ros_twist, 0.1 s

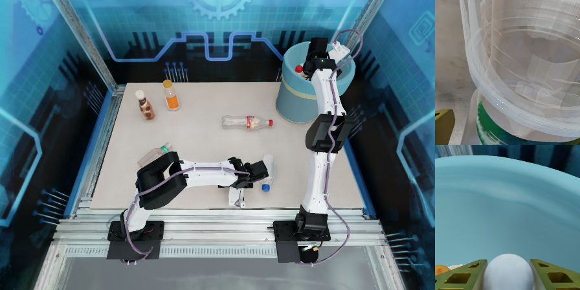R 595 -477 244, 45 -77 -46, -86 -51 0, 30. L 201 -65 23, 37 0 -93, -3 100 -1, 85. Camera -116 0 852, 50 0 -86, 0 -100 -1

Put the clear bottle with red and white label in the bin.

right_twist: {linear: {x: 0.000, y: 0.000, z: 0.000}, angular: {x: 0.00, y: 0.00, z: 0.00}}
right_gripper: {position: 0.056}
left_twist: {linear: {x: 0.000, y: 0.000, z: 0.000}, angular: {x: 0.00, y: 0.00, z: 0.00}}
left_gripper: {position: 0.044}
